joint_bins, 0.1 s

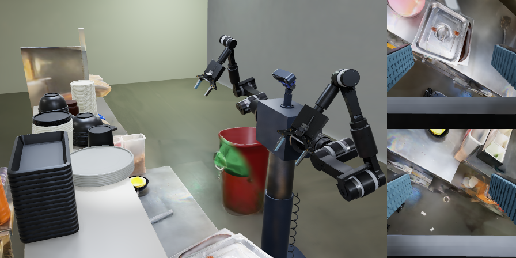R joints 72 3 -102 101 125 -14, 350 -502 509, 58 0 -81, 45 -83 32, 84. L joints -73 4 -103 77 -127 121, 352 496 502, 57 1 -82, 50 -79 34, 84. Torso joints 243. Base. Head 0 38. Camera 1036 1564 1063, -28 -90 -34, -95 30 0

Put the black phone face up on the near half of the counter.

128 128 128 128 128 128 254 128 128 128 128 128 128 255 128 131 130 128 128 128
